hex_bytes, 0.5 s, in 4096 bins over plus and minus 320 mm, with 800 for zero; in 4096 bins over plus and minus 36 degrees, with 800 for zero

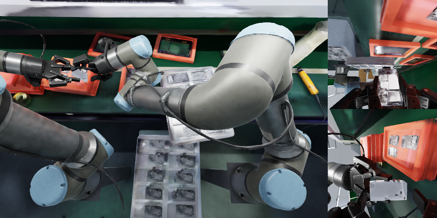R -347 568 360, -89 44 -8, 44 90 3, 88. L -366 572 361, 87 49 7, -8 -1 100, 43. Camera 751, 0 94 34, 100 0 0

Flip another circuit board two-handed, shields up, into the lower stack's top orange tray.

72998A4044BF8BF861002800800800800800800966
